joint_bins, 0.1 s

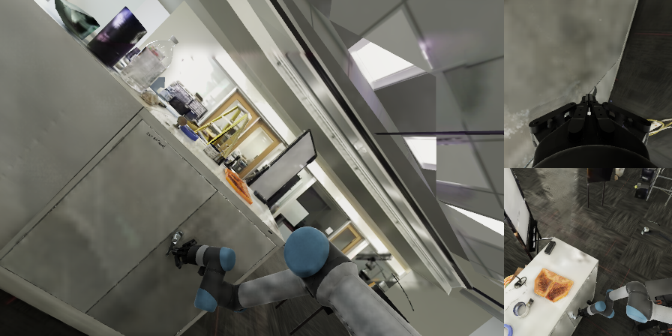R joints -206 6 62 -196 -74 103, 799 -158 -370, 64 0 -76, -64 55 -54, 1. Camera 421 432 184, 59 -81 -5, -53 -43 73

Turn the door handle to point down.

128 128 127 128 128 128 0
